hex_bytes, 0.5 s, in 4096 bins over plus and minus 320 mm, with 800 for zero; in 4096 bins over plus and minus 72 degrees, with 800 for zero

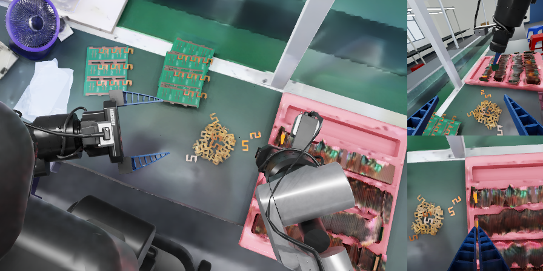R 174 730 141, 14 91 39, 95 0 -32, 2. L -88 649 189, 98 14 16, 12 27 -96, 101. Camera 871, 0 97 26, 100 0 0

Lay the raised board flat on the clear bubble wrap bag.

7F47F48038117F6808FFF7F48067F67F47F7817000
